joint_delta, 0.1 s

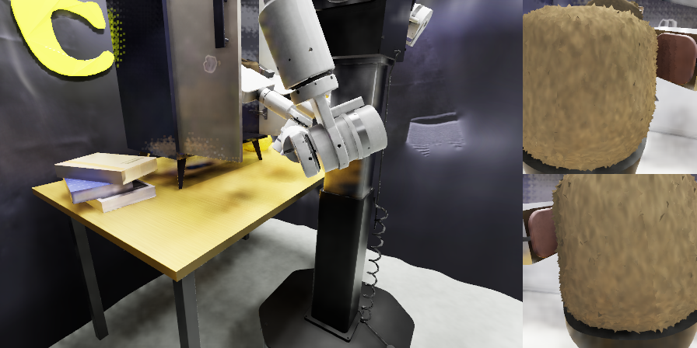R joints -64 87 -7 -97 -91 95 80, 539 -93 444, 89 4 45, 1 -100 7, 66. L joints -67 -97 148 -94 143 62 -119, 524 122 453, 91 2 42, -4 -99 14, 56. Camera -267 849 362, 56 -77 -31, -81 -59 0

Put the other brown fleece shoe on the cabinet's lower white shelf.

R510502517490525490490464 L499492495482481472523475
